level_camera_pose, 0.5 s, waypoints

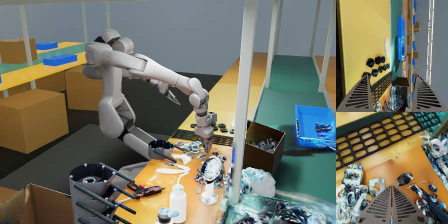R 217 799 1572, 18 97 18, 71 0 -71, 0. L 100 621 2020, 87 38 -31, 35 -93 -14, 119. Camera 813, 0 34 94, 100 0 0
R554700643518597518571500429000 L525655755587538469535407486119

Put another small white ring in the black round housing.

R555692642518597518571500429000
